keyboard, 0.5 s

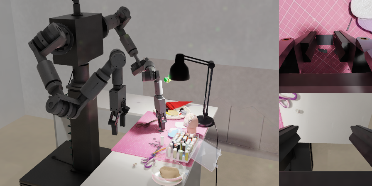R -94 660 1316, 0 100 0, -34 0 -94, 74. L 143 905 1861, 10 99 3, 34 -1 -94, 29. Camera 922, 0 34 94, 100 0 0

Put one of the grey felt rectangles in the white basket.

L> r2 s1 x14
